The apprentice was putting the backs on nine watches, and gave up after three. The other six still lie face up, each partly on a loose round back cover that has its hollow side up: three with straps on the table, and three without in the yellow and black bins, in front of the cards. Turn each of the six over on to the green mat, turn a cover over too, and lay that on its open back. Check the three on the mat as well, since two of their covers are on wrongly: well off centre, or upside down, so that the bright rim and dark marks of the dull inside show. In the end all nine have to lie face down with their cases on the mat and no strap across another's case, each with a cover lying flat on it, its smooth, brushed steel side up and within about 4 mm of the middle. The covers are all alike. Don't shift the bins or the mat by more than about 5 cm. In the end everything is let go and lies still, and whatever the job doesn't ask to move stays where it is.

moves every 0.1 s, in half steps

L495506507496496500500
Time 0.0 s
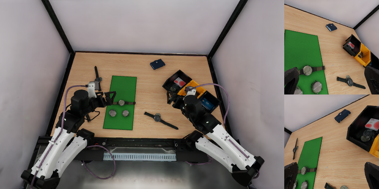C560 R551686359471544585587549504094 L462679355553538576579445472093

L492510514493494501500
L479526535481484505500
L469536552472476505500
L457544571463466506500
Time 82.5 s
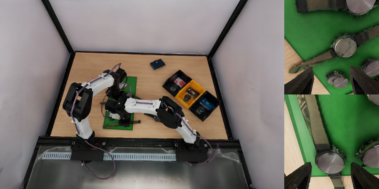C560 R482736335502600499510501600055 L463726369500600500589501455051

R528436490 L388436451497464501500
R551422482 L386442446495462502500
R591414469 L385446443493460501500
R625414455 L386448441493458501500
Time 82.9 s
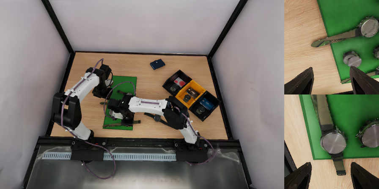C560 R489729333502600499510501600055 L446715365500600502597501474051

R638428451 L396452443493458501500
R628442454 L408458444491460501500
R594464468 L433470452491470501500
R571480476 L455478464494478500500
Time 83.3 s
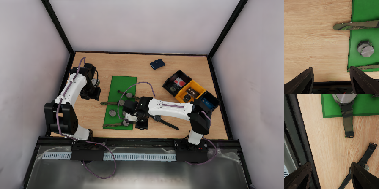C560 R507719326500600500510500600055 L433709359500600499600500493051

R542492487 L477482477497490501500
R527500492 L490486487
R518500494 L494488493
R515498495 L495490496
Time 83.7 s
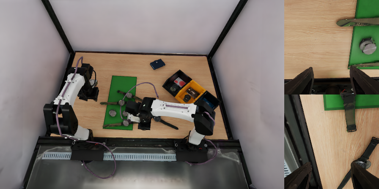C560 R510719325501600499510500600055 L431708358499600497600500496051

R513496495 L495490496
R514496497 L495490496
R512496496 L494490498
R507496499 L496494498
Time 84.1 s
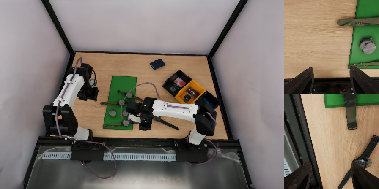C560 R511719325501600500510500600055 L431707357499600499600501496051

R503498499
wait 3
L511506505500504500500
L523510507500510500500
L556524517500524500500
L585538525498536499500
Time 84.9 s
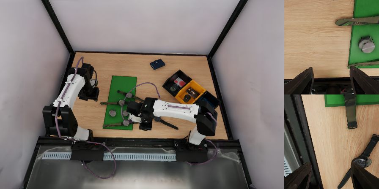C560 R511719325501600500510500600055 L434707358499600499600501491051

L619556537498548499500
L635568546499552497500
L643570551501550498500
L647566557504546495500
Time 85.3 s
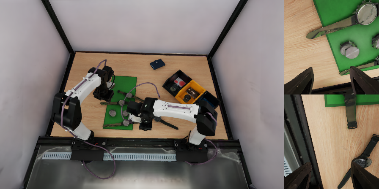C560 R511719325501600500510500600055 L452716362497600495593501464051

L636564557507538494500
L624566552507532494500
L590564538507522494500
L565562527504514495500
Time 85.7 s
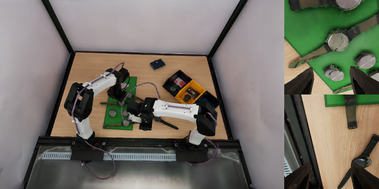C560 R511719325501600500510500600055 L468725368497600497586501449051

L540548519504508495500
L526540511502504494500
L520530504
L516528498
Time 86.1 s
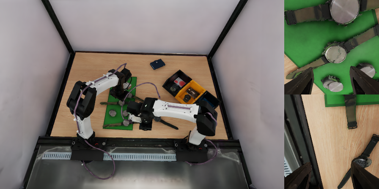C560 R511719325501600500510500600055 L471728371499600500586501448051

L512526492
L509526489
L509526489496504500500
L507526488495504502500
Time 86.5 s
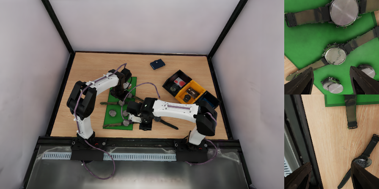C560 R511719325501600499510500600055 L471728371499600501585501448051

L507524488495504502500
L504518491
L502508494
hold
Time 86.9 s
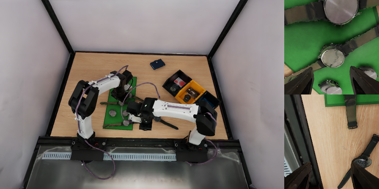C560 R511719325501600499510500600055 L472731370498600499585501447051

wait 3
L500502500
L500504500
L502510501
L502518501
L504526502
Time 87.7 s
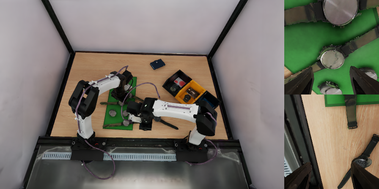C560 R511719325501600499510500600055 L472732370498600499585501447051

L504530502
L506528502
L505524504
L505516504
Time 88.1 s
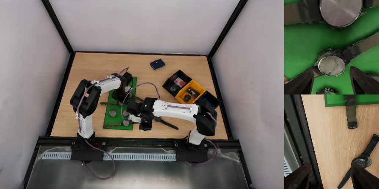C560 R511719325501600499510500600055 L472736370498600498584501446051

L503514503
L503510503
L502508501
L502506501
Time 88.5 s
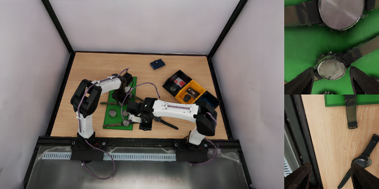C560 R511719325501600499510500600055 L472737370498600499584501446051

L500506500
L500504500
L501504498
hold
hold
